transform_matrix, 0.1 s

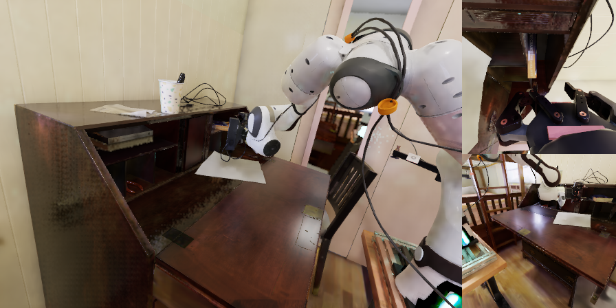R 726 -413 199, 71 -70 0, 1 1 100, 67. Camera 347 590 417, 33 -88 -33, -91 -40 15
matrix: 0.703 0.007 0.711 0.726 0.711 0.008 -0.703 -0.413 -0.011 1.000 0.001 0.199; gripper: 0.067

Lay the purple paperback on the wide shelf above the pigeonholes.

matrix: 0.698 -0.001 0.717 0.724 0.717 -0.002 -0.698 -0.410 0.002 1.000 0.000 0.200; gripper: 0.066
